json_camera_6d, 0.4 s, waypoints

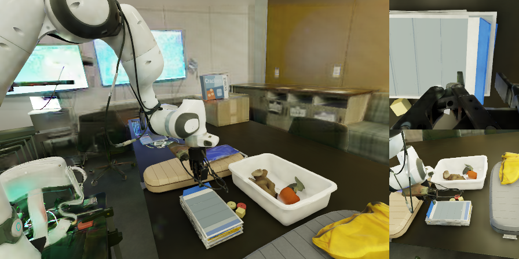R 18 219 801, 7 96 27, -40 -22 89, 45. Camera 546, -7 -95 -29
{"arm": {"position": [0.018, 0.219, 0.801], "rotation": [-0.914, 0.169, -0.369, -0.399, -0.220, 0.890], "gripper": 0.045}}

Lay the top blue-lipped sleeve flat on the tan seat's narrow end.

{"arm": {"position": [0.013, 0.252, 0.817], "rotation": [-0.911, 0.179, -0.373, -0.408, -0.243, 0.880], "gripper": 0.046}}
